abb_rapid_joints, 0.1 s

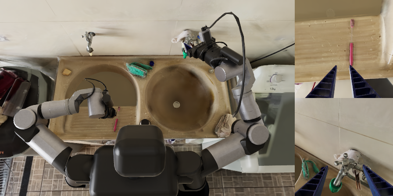R joints -69 -83 33 -87 -97 47 -99, 600 -278 347, 81 42 -42, 49 -87 7, 78. L joints -82 73 -62 -131 95 89 13, 267 173 101, 3 1 -100, -4 -100 -1, 30. Camera 57 -43 1128, 30 -1 -95, -1 -100 1
T_ROB_R: MoveAbsJ [-68.7,-83.4,33.3,-87.2,-97.4,47.5,-98.6], vmax, fine, tool0;
T_ROB_R: g_MoveTo 78.1;
T_ROB_L: MoveAbsJ [-81.8,73.3,-61.7,-131.1,95.4,89.0,13.0], vmax, fine, tool0;
T_ROB_L: g_MoveTo 30.0;

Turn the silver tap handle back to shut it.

T_ROB_R: MoveAbsJ [-69.5,-81.9,33.9,-86.0,-96.5,47.5,-98.8], vmax, fine, tool0;
T_ROB_R: g_MoveTo 77.6;
T_ROB_L: MoveAbsJ [-81.9,73.4,-61.9,-131.1,95.5,88.8,13.0], vmax, fine, tool0;
